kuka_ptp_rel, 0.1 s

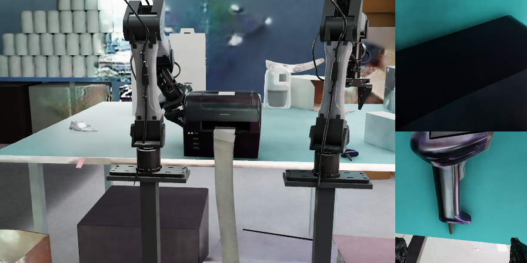R joints -20 104 94 -80 0 -27, 315 -341 151, -1 1 -100, 12 -99 -1, 72. L joints 3 83 52 -33 25 -83, 331 171 108, 41 -41 -82, 88 -9 48, 94. Camera -1106 -31 369, 97 11 -21, 12 -99 -1

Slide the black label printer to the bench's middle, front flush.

R: GRIP(72.1)
L: PTP_REL {A1 -0.49, A2 -0.01, A3 -0.09, A4 0.10, A5 0.79, A6 -0.40}
